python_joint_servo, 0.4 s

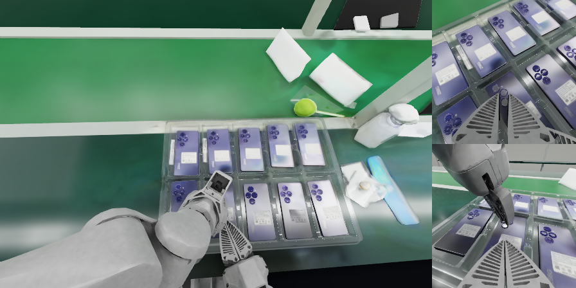R joints -116 -34 -4 -141 34 -42 -15, 477 -152 27, 82 25 -52, 29 -96 1, 0. L joints -13 6 119 -82 -141 28 38, 552 -132 36, 34 -22 -91, -56 -83 0, 16. Camera 460 -100 611, 41 -6 -91, -6 -100 5
right.servo_j([-2.031, -0.596, -0.071, -2.456, 0.597, -0.725, -0.266])
right.gripper.move(0.000)
left.servo_j([-0.235, 0.111, 2.075, -1.428, -2.466, 0.497, 0.659])
left.gripper.move(0.016)

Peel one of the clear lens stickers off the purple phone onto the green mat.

right.servo_j([-2.031, -0.597, -0.069, -2.455, 0.599, -0.729, -0.266])
left.servo_j([-0.230, 0.108, 2.077, -1.427, -2.461, 0.495, 0.656])
